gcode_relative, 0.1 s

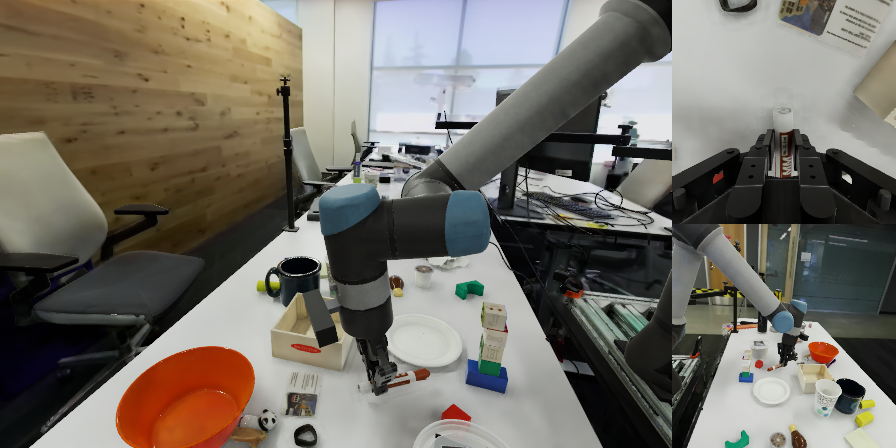R 484 156 45, -16 -9 -98, 51 -86 -1, 16. Camera 445 553 437, 24 -91 -34, -97 -26 1

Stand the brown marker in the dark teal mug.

G91 G1 X5.9 Y-4.8 Z23.0 A1.4 B-2.3 C0.0 S0.0
